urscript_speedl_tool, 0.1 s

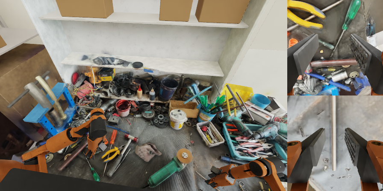R 355 836 219, -14 98 15, 69 -1 72, 31. L -253 732 315, -23 97 -5, -49 -16 -86, 49. Base. Head 8 44. Camera 874, 0 69 72, 100 0 0

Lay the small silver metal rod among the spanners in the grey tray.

speedl(in_tool([-0.007, -0.005, 0.008, 0.00, 0.00, 0.00]), a=5) # right
rq_move(147) # right
speedl(in_tool([0.000, 0.000, 0.000, 0.00, 0.00, 0.00]), a=5) # left
rq_move(87) # left
set_base([0.000, 0.000, 0.00])
set_head([0.00, 0.00])
